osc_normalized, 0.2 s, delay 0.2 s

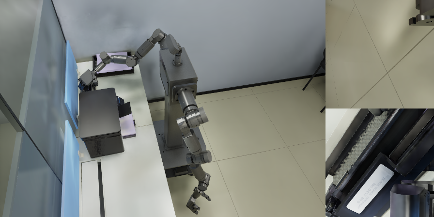R 648 -449 50, -7 -26 -96, -100 0 7, 40, tips -59 -71 132, -73 -122 140, -45 -134 135, -5 -90 65. L -88 617 -340, -84 43 -33, 47 29 -83, 123, tips -62 49 146, -92 187 128, -70 213 122, -11 105 32. Base. Camera 372 1270 1636, -14 -64 -76, -98 21 0

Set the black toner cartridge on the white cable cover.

[-0.001, 0.000, -0.007, 0.000, 0.000, 0.000, 1.00, 0.000, 0.000, 0.000, 0.000, 0.000, 0.000, 0.000, 0.000, 0.000, 0.000, 0.000, 0.000, 0.000, 0.000, 0.000, 0.000, 0.000, 0.000, -0.92, 0.000, 0.000, 0.000, 0.000, 0.000, 0.000, 0.000, 0.000, 0.000, 0.000, 0.000, 0.000, 0.000, 0.000, 0.000]
